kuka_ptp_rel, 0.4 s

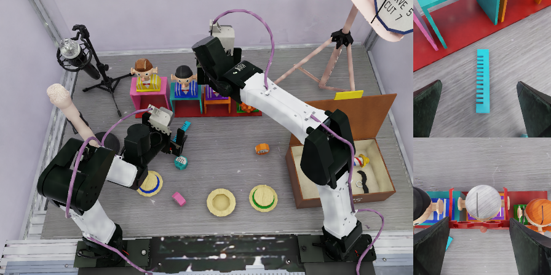R joints 41 119 111 -32 31 28, 464 4 215, 84 4 -55, 0 -100 -7, 67. L joints -20 97 22 57 9 5, 364 146 61, 83 -47 -31, -50 -86 -3, 85. Camera -167 13 957, 49 3 -87, -2 -100 -4

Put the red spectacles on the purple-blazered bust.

R: PTP_REL {A1 0.00, A2 -0.04, A3 0.01, A4 -0.09, A5 -0.01, A6 0.03}
R: GRIP(26.2)
L: PTP_REL {A1 -0.21, A2 -0.15, A3 0.06, A4 -0.42, A5 -0.26, A6 -0.16}
L: GRIP(86.6)
